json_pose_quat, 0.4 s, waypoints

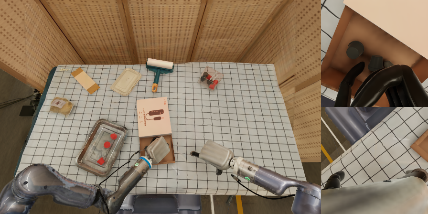R 278 -210 101, -34 11 -93, 61 78 -12, 106, tips -3 66 143, -4 160 140, -23 81 103, -33 82 79, -50 83 72. L 339 -1 24, -4 -3 -100, 64 -77 -1, 36, tips 17 91 120, 37 121 141, 35 78 87, 45 82 70, 57 85 57. Camera 265 -19 748, 37 1 -93, 2 -100 0
{"right": {"position": [0.278, -0.210, 0.101], "rotation": [0.181, -0.329, -0.927, 0.003], "gripper": 0.106, "thumb": [-0.003, 0.066, 0.143], "index": [-0.004, 0.160, 0.140], "middle": [-0.023, 0.081, 0.103], "ring": [-0.033, 0.082, 0.079], "little": [-0.050, 0.083, 0.072]}, "left": {"position": [0.339, -0.001, 0.024], "rotation": [0.005, 0.940, 0.341, -0.024], "gripper": 0.036, "thumb": [0.017, 0.091, 0.120], "index": [0.037, 0.121, 0.141], "middle": [0.035, 0.078, 0.087], "ring": [0.045, 0.082, 0.070], "little": [0.057, 0.085, 0.057]}}

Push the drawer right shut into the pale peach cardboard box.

{"right": {"position": [0.258, -0.170, 0.101], "rotation": [0.177, -0.328, -0.928, 0.000], "index": [-0.004, 0.161, 0.140]}, "left": {"position": [0.358, 0.009, 0.064], "rotation": [0.015, 0.927, 0.368, -0.074], "gripper": 0.066, "thumb": [0.018, 0.087, 0.126], "index": [0.037, 0.129, 0.143]}}
